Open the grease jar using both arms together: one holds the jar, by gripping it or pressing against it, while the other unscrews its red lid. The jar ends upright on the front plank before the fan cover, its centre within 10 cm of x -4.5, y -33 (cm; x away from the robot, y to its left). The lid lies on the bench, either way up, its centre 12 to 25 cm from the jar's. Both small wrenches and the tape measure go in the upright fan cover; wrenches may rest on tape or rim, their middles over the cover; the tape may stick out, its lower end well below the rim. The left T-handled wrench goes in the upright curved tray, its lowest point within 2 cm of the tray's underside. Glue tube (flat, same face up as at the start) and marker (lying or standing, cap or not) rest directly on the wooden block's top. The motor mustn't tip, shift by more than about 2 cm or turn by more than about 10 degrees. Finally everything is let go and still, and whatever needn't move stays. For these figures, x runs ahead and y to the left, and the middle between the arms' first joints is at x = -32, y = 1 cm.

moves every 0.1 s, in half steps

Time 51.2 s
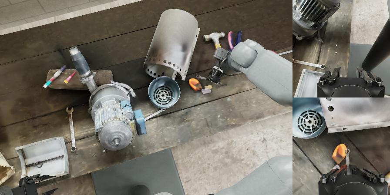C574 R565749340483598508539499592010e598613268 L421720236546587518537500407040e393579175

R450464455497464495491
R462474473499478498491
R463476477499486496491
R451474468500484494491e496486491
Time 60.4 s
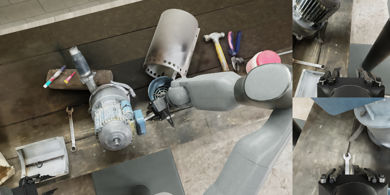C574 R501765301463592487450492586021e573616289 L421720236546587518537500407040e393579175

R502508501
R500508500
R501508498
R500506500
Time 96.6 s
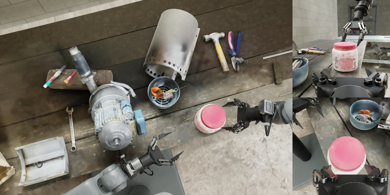C574 R576741296450586507513499599089e627649204 L534744274585515550550499414089e394729191

R496498499498494479500 L550510531500496500500
R498498501498494477500 L553512540502494501500
R493496502500494479500 L551508533500494500500
R494498500500494479500 L547512532
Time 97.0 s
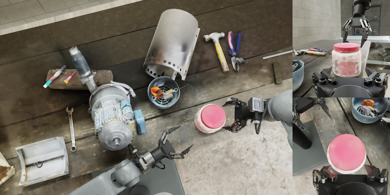C574 R577741296465593505510499599089e627647207 L544746281584515553554500416089e405734196

R496498501498494477500 L554512536500496500500
R494498500498494479500e502484532 L548512536501494498500
R493498502499494483500e500482529 L540514528
R496500499499496483500 L533516524
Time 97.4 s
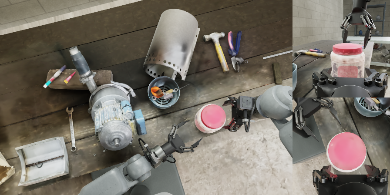C574 R577741297479598503507499600089e627645212 L554747287582514555556499417089e415737201

R496500499498496485500 L530510521
R494500500499496489500 L522510517
R494500500500496492500 L519508514
R494498498500498494500 L514506510500498500500e506496522
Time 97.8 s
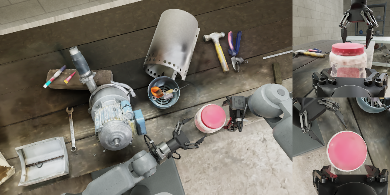C574 R577741297487599501505499600089e627645216 L558749291582514556556499417089e420737205

R496498499500498492500e499484518 L510504507e502496523
R498498501499498489500e498482522 L511502505
R499502498497496487500 L510502507
R496502499499496487500 L510502507
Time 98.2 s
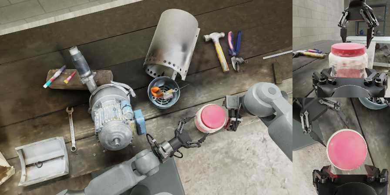C574 R578741297495600501504499600089e627644220 L560749292582514556557500418089e421737208

R494500498499496489500 L510504507
R494498500498498491500 L509502505
R494500500 L503502503e498496516
R494500500e499488504 Le494496513
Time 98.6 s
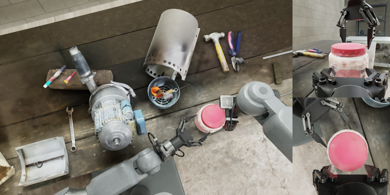C574 R577741297500600500503500600089e627644223 L561749293582514556557499418089e422737209

Re498486499
hold
hold
hold
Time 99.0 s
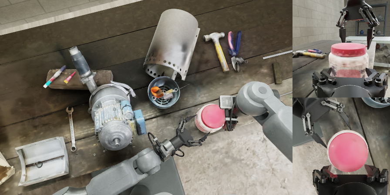C574 R577741297500600500503500600089e627643224 L561749293582514556557500418089e422736210

hold
hold
hold
hold
